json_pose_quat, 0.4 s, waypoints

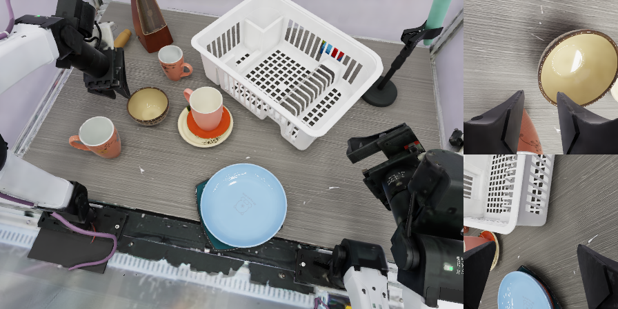R 187 -282 209, 87 -2 -49, -34 -74 -58, 89. L 310 296 104, 39 -10 -92, 16 -97 17, 37. Camera -98 -68 715, 43 8 -90, 19 -98 1
{"right": {"position": [0.187, -0.282, 0.209], "rotation": [0.173, -0.804, 0.313, -0.475], "gripper": 0.089}, "left": {"position": [0.310, 0.296, 0.104], "rotation": [0.070, 0.974, 0.097, 0.192], "gripper": 0.037}}

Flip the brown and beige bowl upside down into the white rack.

{"left": {"position": [0.320, 0.291, 0.078], "rotation": [0.072, 0.974, 0.099, 0.192], "gripper": 0.036}}
